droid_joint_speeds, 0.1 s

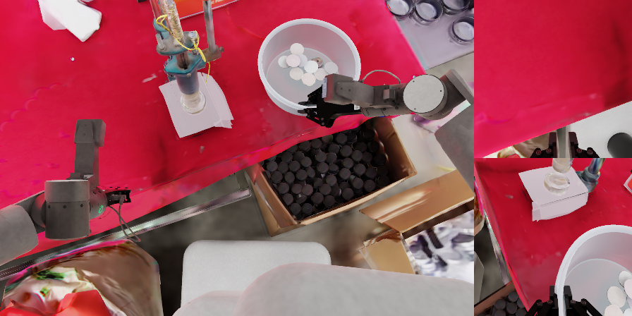R joints 33 41 -47 -82 10 4 54, 460 -73 76, 18 76 -63, 98 -6 20, 6. L joints 62 95 -20 -130 -116 19 45, 270 320 43, 28 -2 -96, 4 -100 3, 14. Camera 107 64 879, 28 1 -96, 2 -100 0

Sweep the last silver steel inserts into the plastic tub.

[-0.05, 0.02, 0.03, -0.04, 0.00, 0.02, -0.07, 0.50, -0.25, -0.19, -0.10, 0.07, -0.31, 0.58, 0.08, 0.50]
